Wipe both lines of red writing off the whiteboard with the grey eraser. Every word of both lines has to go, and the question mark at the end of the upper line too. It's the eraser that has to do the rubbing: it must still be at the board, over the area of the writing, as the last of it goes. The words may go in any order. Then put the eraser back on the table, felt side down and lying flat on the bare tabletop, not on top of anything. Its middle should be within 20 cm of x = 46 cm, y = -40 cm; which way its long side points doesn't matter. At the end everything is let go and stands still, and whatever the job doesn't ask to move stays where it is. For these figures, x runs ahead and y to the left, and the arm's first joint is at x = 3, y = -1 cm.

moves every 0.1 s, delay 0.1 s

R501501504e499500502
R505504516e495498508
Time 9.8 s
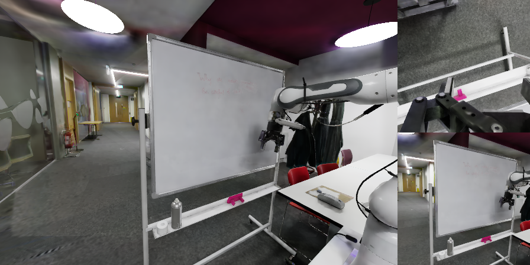C508 R598553437485598490404483477088e677488346

R512509534500499501500e490497518
R523516557501499502500e485495530
R536524580501498503500e480495544
R550533598502498503500e477496557
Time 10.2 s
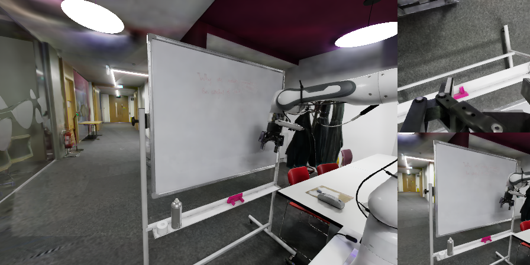C508 R602556445484598490404482477088e675487350

R567543610502498502500e477499569
R551534582e483501555
R564540584502497499500e486505561
R581548588504496498500e490510566
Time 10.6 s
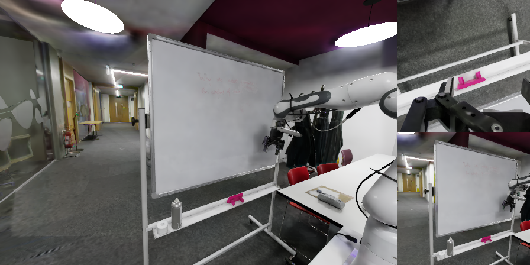C508 R620567472480598490405479477088e670487365

R565536568504497498500e493509551
R590548573503497497500e497514560
R611559572503496495500e502520567
R589546556503497495500e503517553
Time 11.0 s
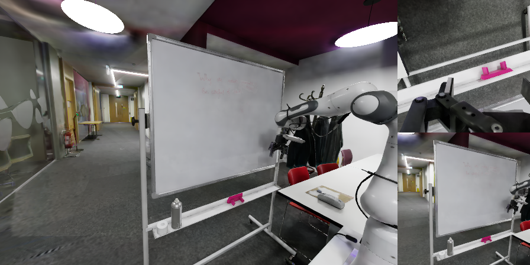C508 R643581493482598493405480475088e669489381

R611557553502496494500e510524560
R627565546502495492500e516530562
R599549535502495493500e513524547
R616558527501495492500e519530550
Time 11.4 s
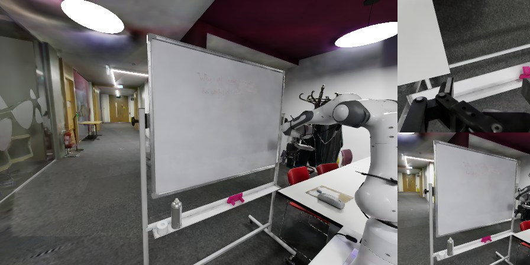C508 R677598506486599494405485473088e672495397

R626562517500494491500e524535550
R596546512500494492500e519528537
R606551503499494492500e523532538
R608551496498492491500e525535536
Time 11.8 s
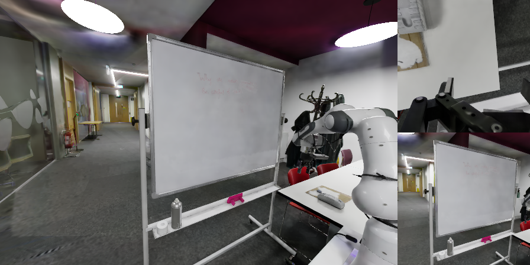C508 R711616509493599493405491470088e678504410

R613552488497492490500e528537534
R607549483497492491500e528536530
R587540484497493492500e524531524
R559526491498494494500e517523516
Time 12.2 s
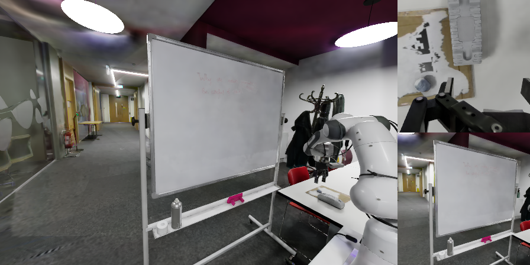C508 R742631503501599489406497465088e685512418

R531512500499495496500e508514509
R514502505500496497500
R506497507501497497500
R505496505500497498500
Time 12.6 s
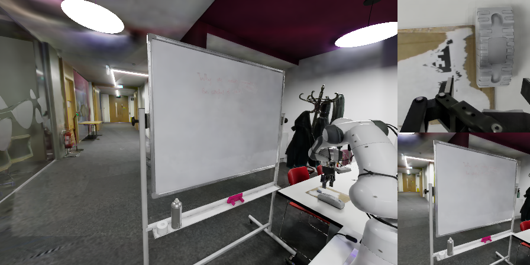C508 R752637501503599488407498462088e689518422

R504497503500497498500
R504498502500498498500
R503499501
R502499501
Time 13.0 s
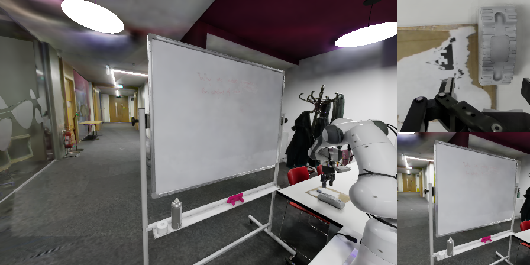C508 R753636502504599488408499461088e689518422

hold
hold
hold
hold
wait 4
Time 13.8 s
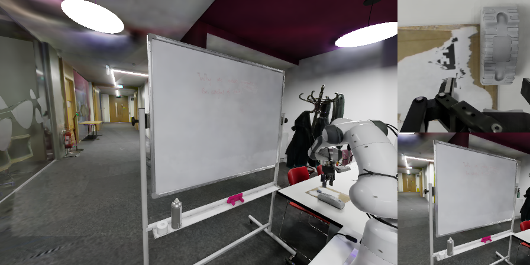C508 R754636502506599488408500460088e689518422

R497510488500499500500
R494520477
R494519477
R491523470500498501500
R489521468
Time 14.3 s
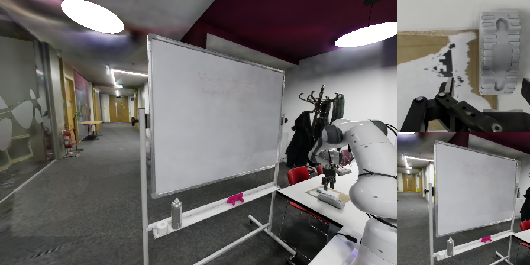C508 R754641499506599488408501460088e689518422

R489516472
R489516479
R490515487
R491515493
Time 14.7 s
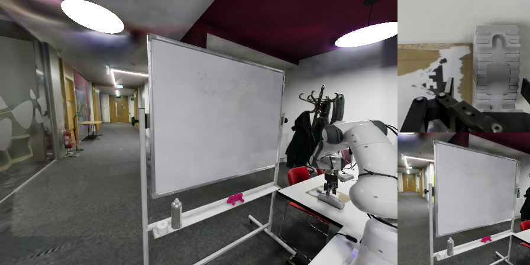C508 R753648492507599487409501458088e689518422

R491515496
R492516498
R492515499
R493514500
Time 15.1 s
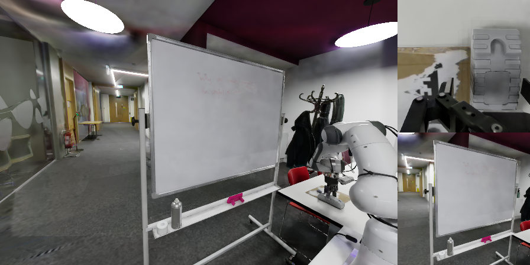C508 R753652491508599487409502458088e689519423

R493512501502500503500
R493511501502501503500
R493511501502501503500
R494509502502501503500
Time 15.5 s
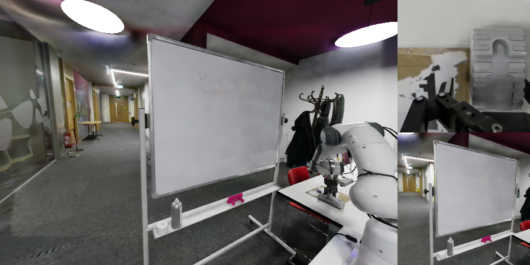C508 R752656490509599486410502457088e689520424

R494506502502501503500
R494504502502502503500
R494502503502502503500
R494501503503502503500
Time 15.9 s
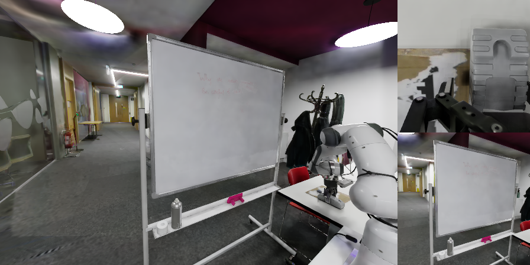C508 R752657490509599486410502457088e689521425

R494501503503502503500
R495501502502501503500
R497501500
hold
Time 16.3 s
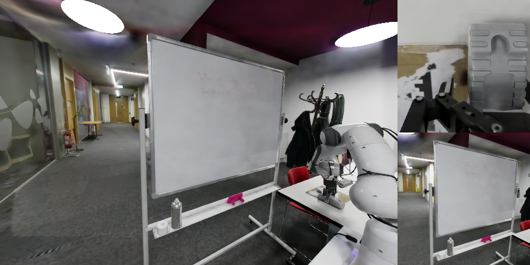C508 R751658491507599488409501458088e689521425

hold
hold
R499498500
R498498500
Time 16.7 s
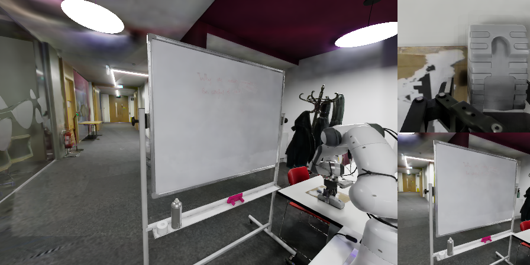C508 R751658491506599488409500458088e690521424

R498498500
R499498500
R499498500
R500498499
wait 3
R499500498
R499500498500500500460
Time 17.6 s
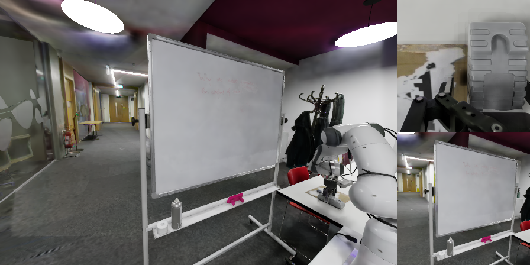C508 R751658491506599489409501458088e690521424

R499500498500500500460
R500499499500500500460
R500499499500500500460
R500499500500500500460
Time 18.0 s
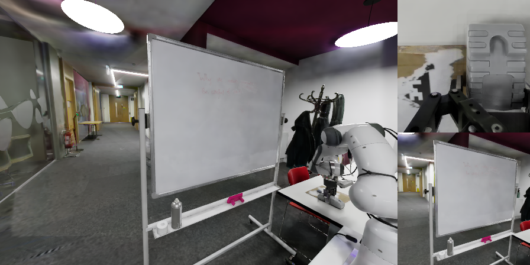C508 R751658491506599488409500458062e690521424

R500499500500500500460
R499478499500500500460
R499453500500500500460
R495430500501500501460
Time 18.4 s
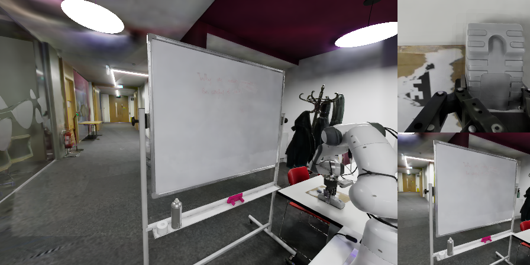C508 R751656491506599489409501458056e689519423

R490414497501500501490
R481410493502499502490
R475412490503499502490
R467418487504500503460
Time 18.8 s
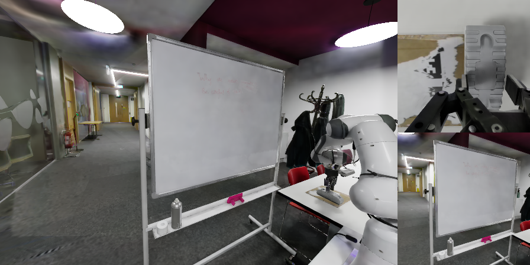C508 R749634494504600494409501458050e687509414

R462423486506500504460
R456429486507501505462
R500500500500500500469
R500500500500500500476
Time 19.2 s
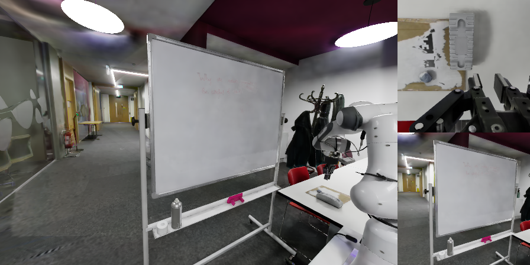C508 R739611493499600503410501456020e683498400

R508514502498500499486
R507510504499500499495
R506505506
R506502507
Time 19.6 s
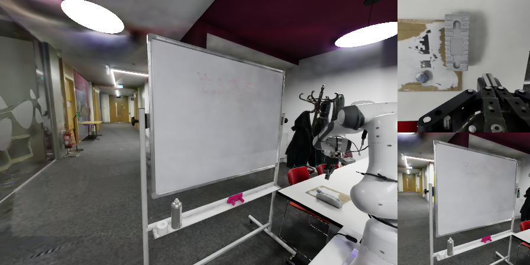C508 R738613492498600502410499456000e683497398

R506502507
R512515508498501498540
R518530508496501497540
R517529508496501497540
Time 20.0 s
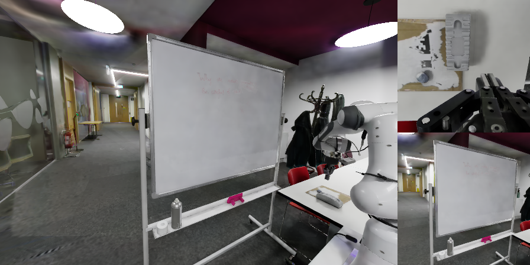C508 R739614492499600502410500456008e683497399

R520536509495501496540
R522539510495501496540
R519530509496501497540
R521533509495501496540
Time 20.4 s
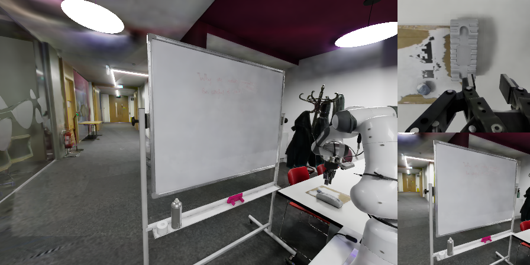C508 R743624492502600497410500456044e684502406

R523536510495501496540
R519528509496501497532
R521533509495502496523
R522537509495502496514
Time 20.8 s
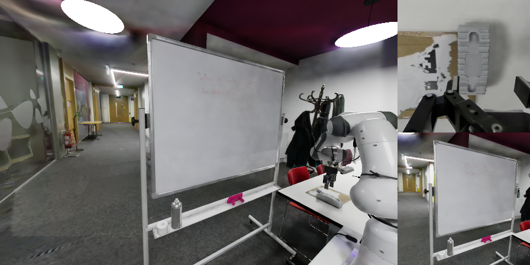C508 R747633493504600493410500456079e685508413

R518529509496502496505
R514533509497502497500
R510534508498502498500
R507533507
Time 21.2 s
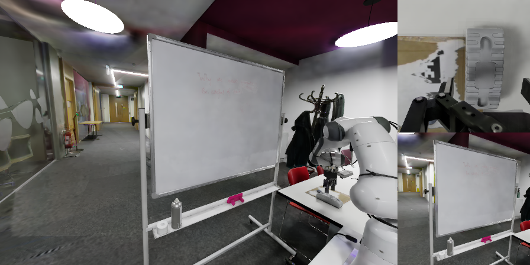C508 R750642493506599489410501456089e687514419

R505531507
R503523507
R503519508
R502516508
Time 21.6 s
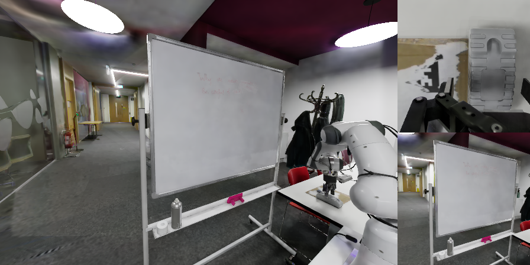C508 R751650493507599488410501456089e688519423

R502515507
R502514507
R502514506
R502514506
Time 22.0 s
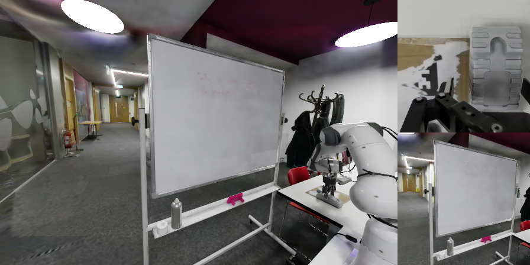C508 R751654493507599488410501457089e688521424

R502514506
R501511507
R501508507
R501506507
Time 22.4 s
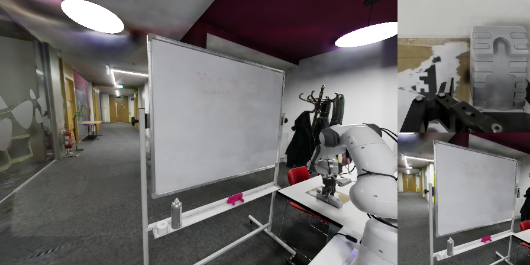C508 R752657493507599488410501457089e689522425

R501504506
R501504506
R501503505
R501503503
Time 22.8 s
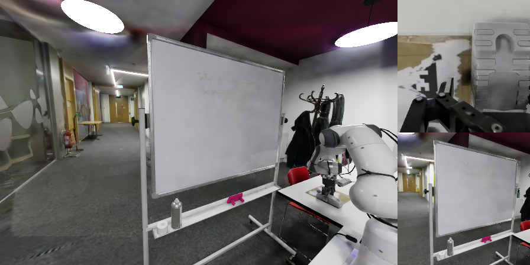C508 R752657495507599488410501457089e689523426

R500502501
hold
hold
hold
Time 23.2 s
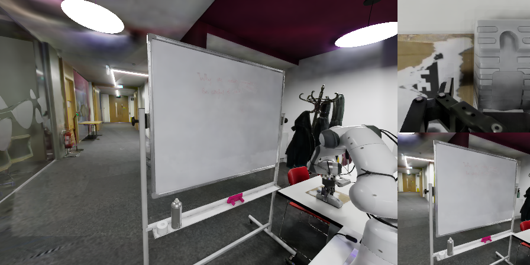C508 R752658495507599489409502458089e690524426

hold
hold
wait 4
R500499499500500500460
R500498499500500500460
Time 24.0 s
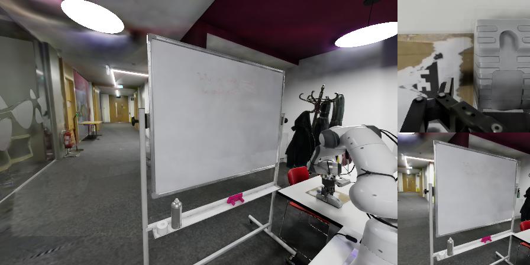C508 R752658495507599489409502458087e689524426

R500498499500500500460
R500498499500500500460
R500498499500500500460
R500498499500500500460
